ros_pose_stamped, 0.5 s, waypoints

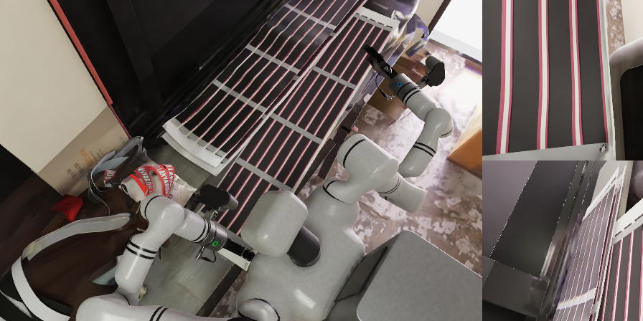R 149 -678 360, 84 -51 -20, -38 -29 -88, 54. L 98 36 283, -52 -24 -82, -84 0 54, 9. Camera 11 203 1242, 25 -35 -90, -81 -58 0
right_pose: {position: {x: 0.1486, y: -0.6777, z: 0.3603}, orientation: {x: -0.523, y: 0.571, z: -0.608, w: 0.177}}
right_gripper: {position: 0.0538}
left_pose: {position: {x: 0.0981, y: 0.0357, z: 0.2828}, orientation: {x: 0.697, y: -0.651, z: -0.115, w: 0.277}}
left_gripper: {position: 0.0091}

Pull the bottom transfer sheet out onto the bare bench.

right_pose: {position: {x: 0.0902, y: -0.6868, z: 0.3335}, orientation: {x: -0.380, y: 0.654, z: -0.618, w: 0.214}}
right_gripper: {position: 0.0533}
left_gripper: {position: 0.0000}
